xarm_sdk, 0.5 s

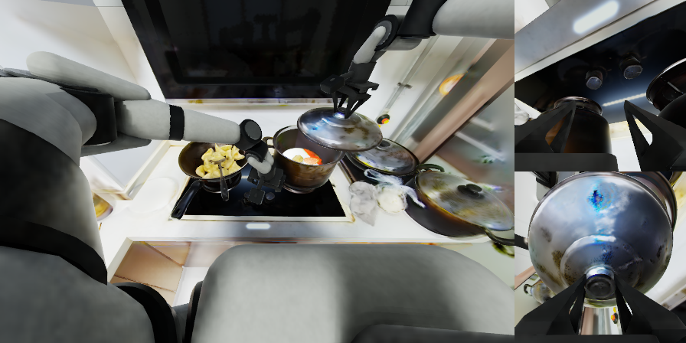R 533 -217 361, 1 1 -100, 92 40 1, 42. L 416 25 124, 19 -6 -98, 38 92 2, 78. Base. Camera 64 61 561, 70 0 -71, 0 -100 0
right.set_servo_cartesian([533.3, -217.3, 360.8, 179.4, -0.1, 113.3])
right.set_gripper_position(399)
left.set_servo_cartesian([416.4, 25.0, 124.4, 179.1, 11.8, 157.2])
left.set_gripper_position(735)
base.move(0.0, 0.0, 0.0)

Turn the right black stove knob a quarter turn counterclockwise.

right.set_servo_cartesian([582.2, -146.7, 317.8, 179.9, -0.5, 115.1])
right.set_gripper_position(0)
left.set_servo_cartesian([422.7, 15.9, 85.9, 179.2, 11.8, 148.3])
left.set_gripper_position(739)
base.move(0.1, 0.0, 0.1)
